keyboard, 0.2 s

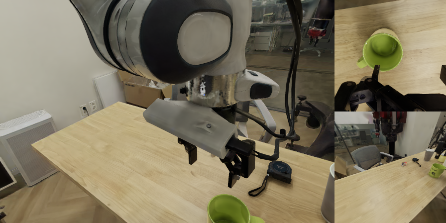R 64 292 276, 0 100 0, -71 0 71, 84. Camera 469, -4 46 89, 100 9 0

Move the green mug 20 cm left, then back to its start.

-
